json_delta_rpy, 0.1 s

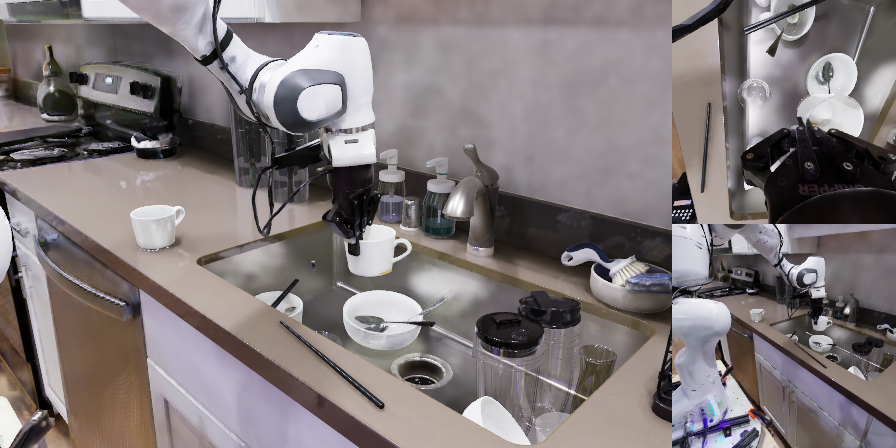R 637 90 79, 12 1 -99, 98 14 12, 6. Camera 17 -544 436, 63 70 -34, 74 -67 0

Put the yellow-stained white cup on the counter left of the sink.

{"arm": {"position": {"x": -2.0, "y": 25.6, "z": 3.5}, "rotation": {"roll": -0.2, "pitch": -0.1, "yaw": -1.1}, "grip": 0.00}}
